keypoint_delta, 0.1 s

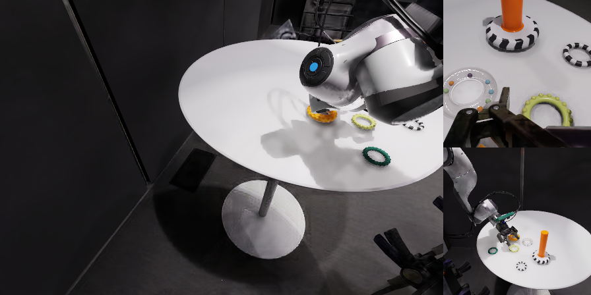R 429 358 501, 76 52 40, 48 -4 -87, 86. Camera 415, 1 73 69, 100 -1 0

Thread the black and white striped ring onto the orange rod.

R553497482492499501490508522
